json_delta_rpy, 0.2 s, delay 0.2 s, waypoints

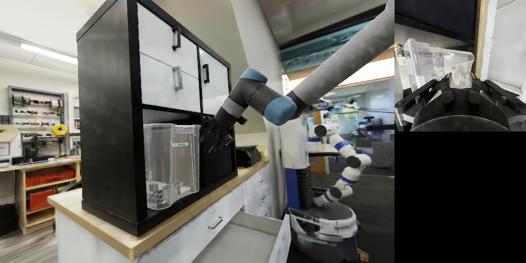R 714 -9 252, 70 -5 -72, -72 0 -70, 47. Camera 398 527 281, 55 -83 4, -83 -55 -6

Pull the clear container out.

{"arm": {"position": {"x": -6.2, "y": 48.8, "z": 102.0}, "rotation": {"roll": 2.2, "pitch": -3.8, "yaw": 1.6}, "grip": 0.56}}
